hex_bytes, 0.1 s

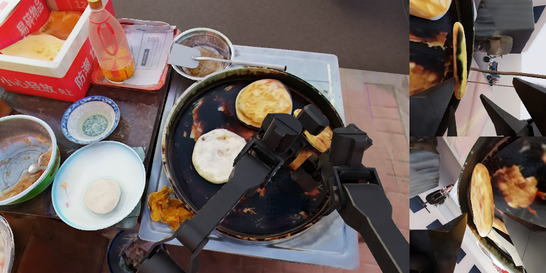R 307 615 284, 23 67 71, -61 67 -43, 53. L 277 590 324, 78 31 54, 25 -95 18, 86. Camera 753, 0 89 46, 100 0 0

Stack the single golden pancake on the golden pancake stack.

80580982C7EE80280B6F0800800800800800800000
